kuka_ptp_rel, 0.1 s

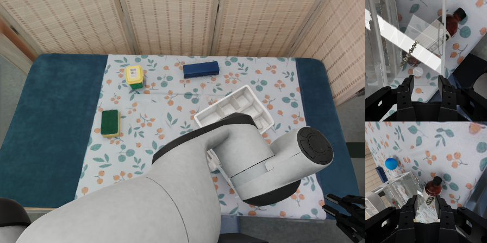R joints -34 -29 -51 -165 24 120 -57, 178 -463 172, 58 47 -66, -76 4 -64, 30. L joints -44 12 -19 -121 8 128 -51, 264 -233 171, -1 9 -100, -88 -48 -4, 41. Camera 166 -37 845, 40 -1 -91, -4 -100 -1

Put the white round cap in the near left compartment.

L: PTP_REL {A1 -0.06, A2 0.29, A3 0.08, A4 -0.11, A5 0.15, A6 0.38, A7 -0.10}
L: GRIP(40.8)
